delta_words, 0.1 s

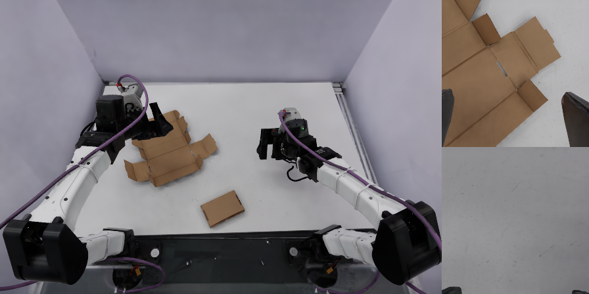R 171 727 432, -29 64 71, 96 20 21, 77. L -202 644 462, 39 54 74, 89 -42 -16, 77. Camera 862, 0 86 51, 100 0 0

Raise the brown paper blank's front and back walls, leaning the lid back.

R left 35 up 10 tipaway 11 ccw 13 tipright 2 close 7 L left 18 down 10 away 6 tipnear 5 cw 1 tipright 4 close 8
